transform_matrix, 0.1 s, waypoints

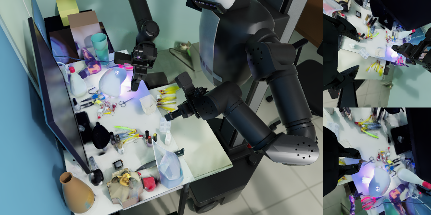R 380 -184 122, 27 -19 -94, -28 -95 11, 16. L 262 74 184, 17 -59 -79, -96 -27 0, 92. Camera 567 702 1047, -23 -60 -77, -93 36 0
right matrix: 0.922 -0.282 0.265 0.380 -0.236 -0.953 -0.192 -0.184 0.307 0.115 -0.945 0.122; gripper: 0.016
left matrix: 0.207 -0.964 0.167 0.262 -0.760 -0.266 -0.593 0.074 0.616 -0.004 -0.787 0.184; gripper: 0.092

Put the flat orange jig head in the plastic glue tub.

right matrix: 0.947 -0.226 0.226 0.377 -0.193 -0.968 -0.161 -0.176 0.255 0.109 -0.961 0.130; gripper: 0.000
left matrix: 0.207 -0.964 0.167 0.262 -0.760 -0.266 -0.593 0.073 0.616 -0.005 -0.788 0.184
